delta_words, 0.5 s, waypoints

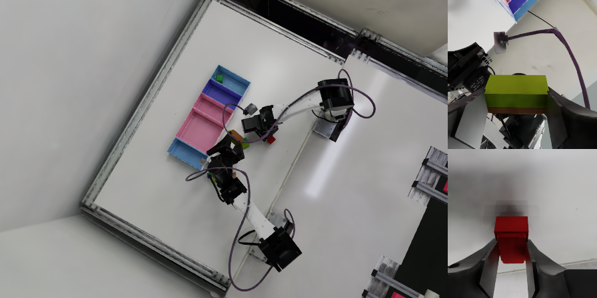R 193 1302 215, 3 100 0, 74 -2 67, 31. L 37 1146 173, 3 50 86, -61 -68 41, 63. Camera 1336, 0 99 12, 100 0 0

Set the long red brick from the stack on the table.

R down 12 away 1 tipaway 0 close 8 L close 12
